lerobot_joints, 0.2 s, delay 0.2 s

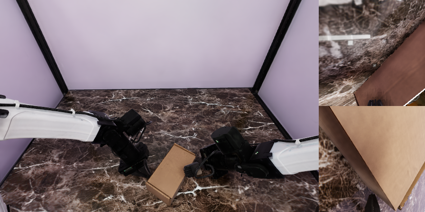R joints 51 88 32 7 1 -70, 244 -138 27, 45 48 -75, 73 28 62, 0. L joints -50 108 67 -31 31 -64, 185 46 43, -23 -53 -82, 23 -85 48, 0. Camera -87 1 580, 76 0 -65, 0 -100 -1
{"right_j1.pos": 51.4, "right_j2.pos": 87.9, "right_j3.pos": 31.9, "right_j4.pos": 7.2, "right_j5.pos": 0.5, "right_j6.pos": -70.4, "right_grip.pos": 0, "left_j1.pos": -49.7, "left_j2.pos": 107.8, "left_j3.pos": 66.8, "left_j4.pos": -31.4, "left_j5.pos": 30.6, "left_j6.pos": -64.4, "left_grip.pos": 0}

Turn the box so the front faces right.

{"right_j1.pos": 44.6, "right_j2.pos": 97.1, "right_j3.pos": 42.9, "right_j4.pos": 3.3, "right_j5.pos": -18.8, "right_j6.pos": -87.5, "right_grip.pos": 1, "left_j1.pos": -54.9, "left_j2.pos": 104.8, "left_j3.pos": 61.3, "left_j4.pos": -20.6, "left_j5.pos": 25.4, "left_j6.pos": -80.0, "left_grip.pos": 0}
